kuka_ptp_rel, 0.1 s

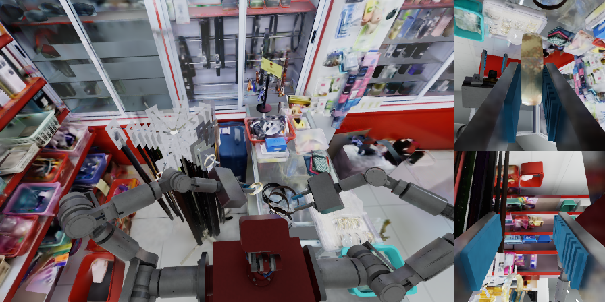R joints 53 40 -37 -108 -18 -55 -57, 268 -208 500, 0 76 -65, -100 0 0, 41. L joints -79 72 43 -112 -7 -29 35, 291 -10 603, 27 -71 -65, 93 36 -1, 14. Camera -103 75 1311, 64 -1 -77, -4 -100 -3

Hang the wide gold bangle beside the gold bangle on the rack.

R: PTP_REL {A1 1.70, A2 -2.43, A3 -0.76, A4 1.60, A5 -0.27, A6 -4.22, A7 -0.44}
R: GRIP(46.3)
L: PTP_REL {A1 -4.72, A2 -0.28, A3 4.18, A4 -0.67, A5 0.47, A6 -1.27, A7 -3.62}
L: GRIP(0.0)
